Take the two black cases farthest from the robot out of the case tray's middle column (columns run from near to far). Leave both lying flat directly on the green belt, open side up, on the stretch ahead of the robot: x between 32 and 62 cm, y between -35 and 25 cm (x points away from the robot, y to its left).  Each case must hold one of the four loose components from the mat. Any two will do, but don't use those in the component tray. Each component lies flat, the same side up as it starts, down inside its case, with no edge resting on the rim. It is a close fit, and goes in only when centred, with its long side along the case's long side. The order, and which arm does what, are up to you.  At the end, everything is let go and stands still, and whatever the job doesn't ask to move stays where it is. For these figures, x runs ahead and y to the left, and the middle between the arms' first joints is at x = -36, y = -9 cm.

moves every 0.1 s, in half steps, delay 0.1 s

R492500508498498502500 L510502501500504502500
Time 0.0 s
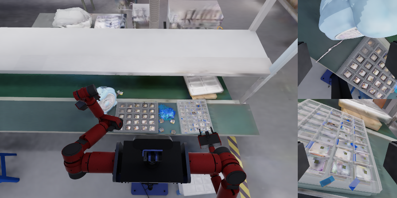C562 R616805345503536593594468510077e613773213 L400760382499595532576479562078e430751343

R483500515498496504500 L522506499500508504500
R462498532496490506500 L546512499500516508500
R445500545493486510500e612532567 L568518500497522510500e558512469
R433494556493480510500e625538595 L594526499497530514492e571518456
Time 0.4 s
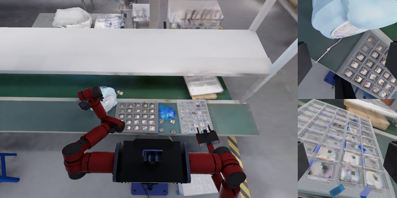C562 R610806350497540592595474514077e620777218 L406761383497595532582483555078e434753340

R430496562492478508500 L616530497497538516492
R458492540498488506500e552522571 L570520496497524510492e528524472
R489492513e519504521 L520508497498506502494e494514498
R469500524496492504500 L548524505504514508500
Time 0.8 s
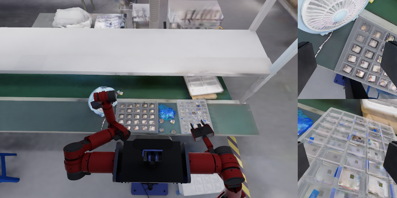C562 R600806359486543589595480525077e638783236 L423765382496595531592491539067e444757333

R469500524494492506500e525516554 L548522505504514506500e511530479
R458492536496490506500 L570534502502520508500
R431500544487488509500 L591556515511526513493
R419492551483490511500e504532632 L603576516515526511493
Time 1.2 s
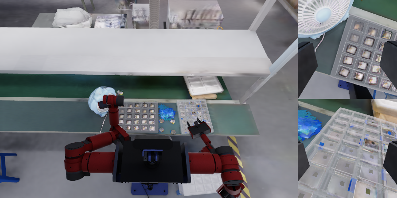C562 R589808366476550583594489533077e640788252 L438773385493592539597497523062e445766326

R414488541477496509500e476534641 L595588521520522507490e475584442
R412488531474500507500 L587598527522518503492e449588451
R403484514468508506500 L575602528524516505491
R402484498462516502500 L575600528524516505493
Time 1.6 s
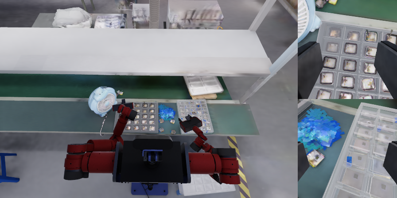C562 R572808371476567570595500532077e628794280 L458791392497583556600497509050e440781314

R403478482458524498500 L567590522520514505492e448548469
R410476471458528496500 L555578519518510505494e451534485
R420478465462524494500e344468565 L541560518516508505494
R434484464466522494500e370464539 L533550512512508503500
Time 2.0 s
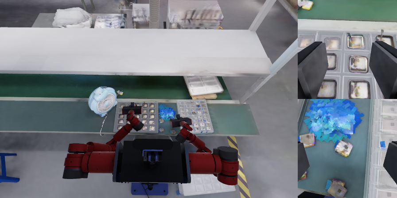C562 R557806366491586550599503513077e601793300 L470806397500574567600499501042e433790308

R446488469472518496500 L524532509508504500500
R457488478478514497500 L512522503504502502500
R473492486486510497500 L508508502
R482494493494506500500 L502502500
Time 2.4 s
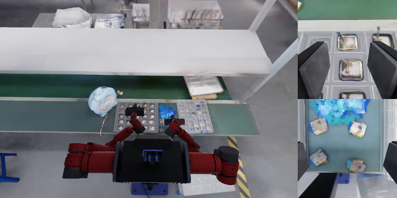C562 R548804360500594533600500500077e582787306 L474812399501571571600500498040e431791306

R492498496
hold
hold
hold
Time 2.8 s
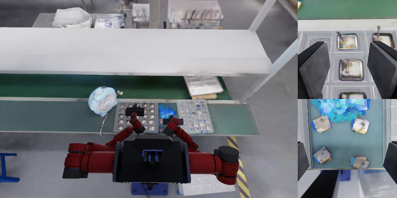C562 R546804359501595531600500498077e579786306 L474812399501571571600501498040e431791306

R498504502498504502500 L502512500500500500470
R496506506498510502500 L504526500498502500470
R489514511496522504495 L504546498498504500486
R485520515492532506495 L506562500
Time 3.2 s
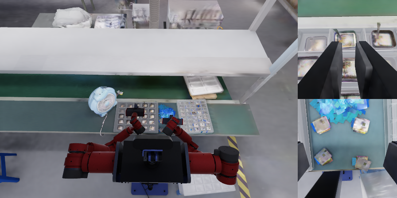C562 R545805360502595530600501491076e578785306 L476816399502571571600500497012e430792306

R481526519488546507491 L502554498
R475532525487556509492e477476521 L498536498
R470534526485562509489e478470527 L498522500
R474536531485566509491 L498516500
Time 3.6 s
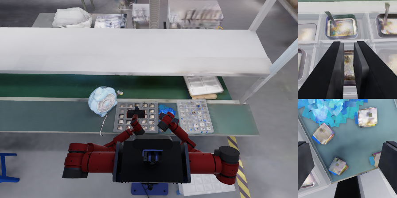C562 R541812365505598520589505454064e573781309 L476825399503571570600500496009e428793304

R472534528485562511490 L498508500e505502488
R474530527485558509492 Le507502490
R477526523488550507492
R481522519492542508494
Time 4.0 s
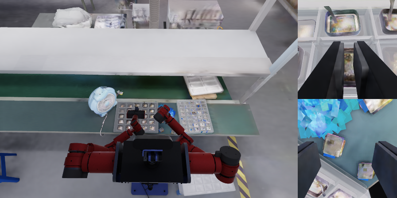C562 R535819370504600506557503418051e568774314 L476826399503571570600500496009e428794303

R485518517494532506495e508480529
R487514513494524504500e512480529
R499510514496518502500
R498506508498510502500
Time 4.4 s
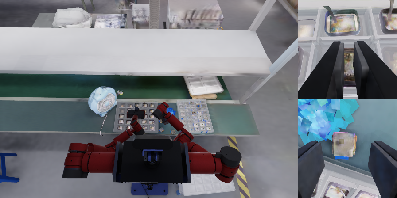C562 R532823373500600500537500407045e568770319 L476826399503571570600500496009e428794303

hold
hold
hold
hold
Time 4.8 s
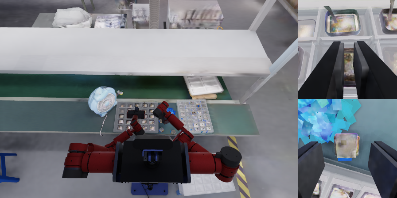C562 R532824374500600500534500406045e568769320 L476826399503571570600500496009e428794303

R500512500500502500495 L500500500500500500519
R500526500500502500495 L500500500500500500519
R502532498 L500500500500500500506
R502534498 L500500500500500500506
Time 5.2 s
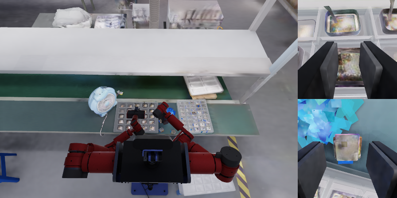C562 R531827374500600500533500406041e568770319 L476826399503571570600500496022e428794303

R502526498 L500500500500500500506
R502516498e514500507 L500500500500500500506
R502508500e515498511 L500488500500500500506
R508502504 L500476500500500500506
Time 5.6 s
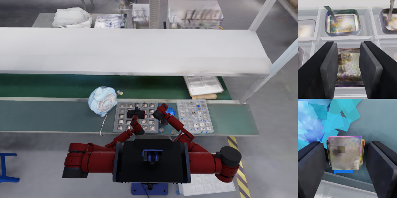C562 R531832374499600500533500406041e570770319 L476826399503571570600500496022e428794303

R502500502500500498480 L502460500500502500506
R502500500500500498480 L502446500500502498506
R500500500500500500493 L504456502502500498506
R500502500500500500494 L502474502502500500506
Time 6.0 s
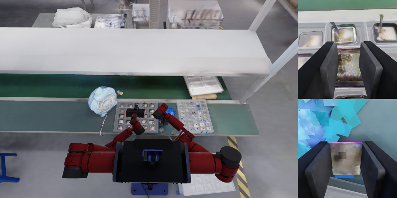C562 R532832374500600500533500406028e570770320 L476818399503571570600500495022e430793304

R502492500500500500494e513496511 L500488500500500500506
R500484500500500500504e515496513 L502496500500500500506
R506474504 L502498500500500500506
R502464502 L500500500500500500506
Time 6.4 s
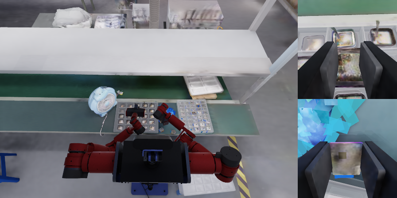C562 R532830374500600500533500406028e572770321 L476815399503571570600500495022e431792305

R500472502 L500500500500500500506
R498484502 L500500500500500500506
R500492500 L500500500500500500506
R500498500 L500500500500500500506
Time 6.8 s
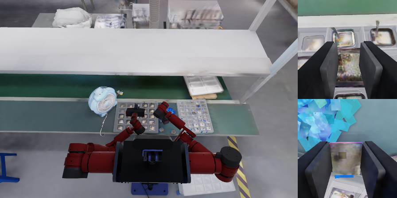C562 R532825374500600500533500406028e572769323 L476815399503571570600500495022e431792305

L500500500500500500506
L500500500500500500506
R506496500500496500500 L510500497500504500506
R512494499500490500500 L519500491500508500506
R526488495500480500500 L539500480500520500506
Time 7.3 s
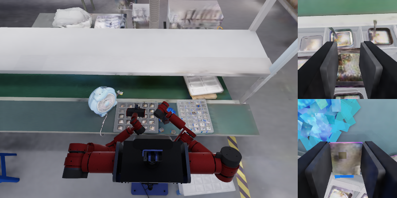C562 R533824374500600500537500407028e574770323 L478815398505571570600500493022e431792304

R541482492500470500500 L558502471500528500506
R559478491500460500500 L578504460500538500506
R571476490500450500500 L595504453500548500506
R575480490500448500500 L599504450500552500506e509502488
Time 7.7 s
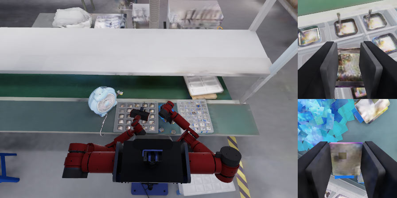C562 R542819372500600500560500420028e581773323 L492816391522571567595500468022e430793304

R575482490500448500500 L601502448500552500506e517498489
R567488492500454500500 L605502446498550498506
R558492493502462500500 L603502450500552500506
R546494493500470500500 L597502453502550500506
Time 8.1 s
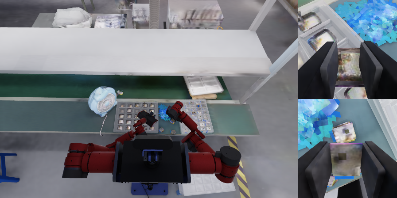C562 R557816370500600500585500448028e592777323 L515817380547571552575500433022e433792304

R536498496500476498500 L589500457500544500506e529480512
R524498497500484498500 L574508464500536500506e534482502
R516500499500492500500 L564516470500528498506
R506500500 L535536482500516500506
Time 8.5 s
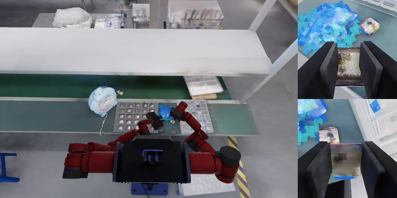C562 R563815369500600500592500462028e598779323 L533818371561571535550500414022e437788307

L514548493500508500506
L504544496500504500506
L498534500500500502506e509504482
L498524500500500502506e511502481
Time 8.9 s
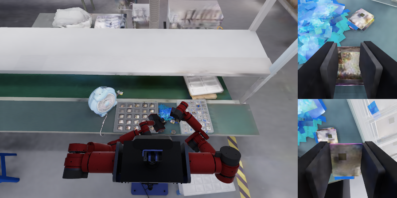C562 R564815369500600500593500463028e599779323 L536827369563570532545500411022e437788307

L502514496498500500506
L500506498498500500506
L500502500500500500506
hold
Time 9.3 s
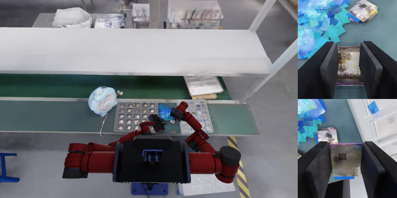C562 R564815369500600500593500463028e599779323 L536829369563571532545500411022e438788305

hold
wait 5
L500490500
L500480500
L498470504
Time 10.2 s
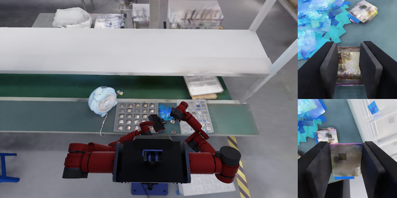C562 R564815369500600500593500463028e599779323 L536828369563571532545500411022e438788306

L494464506
L481454515500498500500
L469444524498496502500
R494500498500494500500 L443460545496492506500
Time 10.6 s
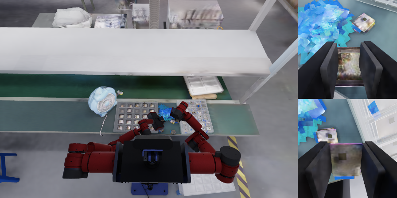C562 R564815369500600500593500463028e599779323 L533820371562572532546500411022e438787308

R490502497500490500500 L422478562493486512500
R476502495500480500500 L408486571493482514500
R464502492500470500500 L399488576491478514500
R451502489500458500500 L397492578493468512500
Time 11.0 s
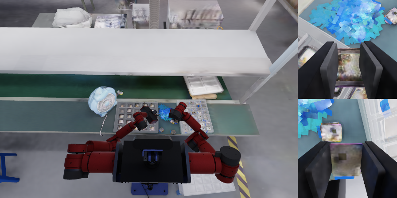C562 R560815368500600500597500474028e597778324 L515815383552579533555499417022e435785314

R443502487500448500500 L399492576500460508500
R439502486500446500500 L406496569504450502505e476506507
R441502487500448500500 L416498563506442498505e480510499
R447500489500454500500 L423502556510440499509
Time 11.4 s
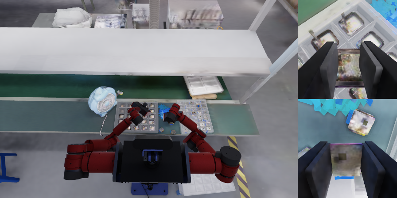C562 R546816365500600499598500518028e592775325 L492814401532580551584502446022e431785317

R452500491502460500500 L431504548514438495509
R462500492502470500500 L446506537512444495513
R470502492500476500500 L454506529510452495513
R480500497500484500500 L464502526508464496515e500496508
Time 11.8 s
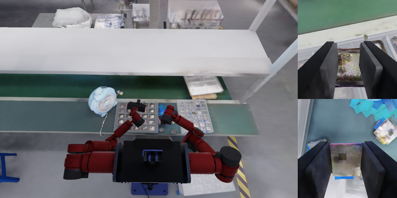C562 R538817363500600500591500542028e588773326 L479814411509573568599501486022e432786314

R490500499500492500500e482500493 L473504518504472496515e493494516
R494500500e486504491 L479498517506480498515
R494500496 L487500509504488500515
L494500504500496500515
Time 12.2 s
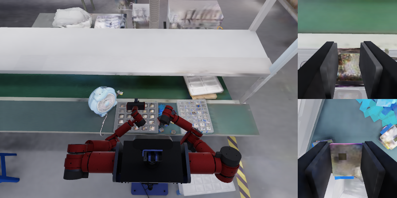C562 R537817363500600500589500545028e585773325 L475815414499571571600500502022e433785315

L500500502500500500515
L500500502500500500515
L500500500500500500515
L500498500500500500515
